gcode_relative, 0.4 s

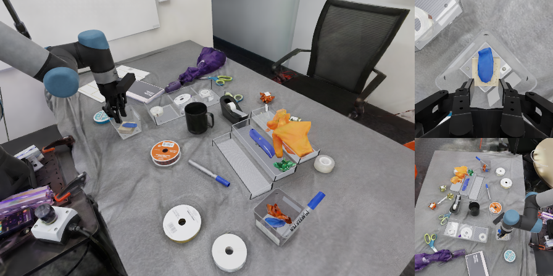R 399 61 76, -1 0 -100, -70 -71 1, 35. Camera 273 -730 604, 40 62 -68, 81 -58 -6

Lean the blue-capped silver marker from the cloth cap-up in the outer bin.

G91 G1 X-0.1 Y0.6 Z18.4 A0.1 B-0.3 C0.0 S27.2
